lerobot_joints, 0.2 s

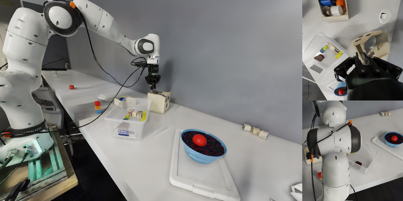R joints -23 22 11 -88 -5 113 85, 669 -164 188, 4 -2 -100, 100 -9 4, 24. Camera 63 -749 370, 67 67 -32, 71 -70 5
{"j1.pos": -22.5, "j2.pos": 22.4, "j3.pos": 10.8, "j4.pos": -87.7, "j5.pos": -5.4, "j6.pos": 113.3, "j7.pos": 85.2, "grip.pos": 27}

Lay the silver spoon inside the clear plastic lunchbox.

{"j1.pos": -21.5, "j2.pos": 28.1, "j3.pos": 9.8, "j4.pos": -77.6, "j5.pos": -5.6, "j6.pos": 106.6, "j7.pos": 90.0, "grip.pos": 28}
